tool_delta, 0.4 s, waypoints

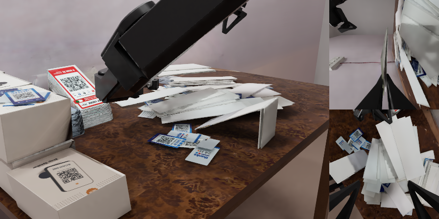R 156 95 1009, -38 92 -12, -32 0 95, 99. L -52 222 961, 59 2 81, -2 100 -1, 6. Camera 358, 0 33 94, 100 1 0

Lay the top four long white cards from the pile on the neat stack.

R500500500500500500501 L502488490505497500494
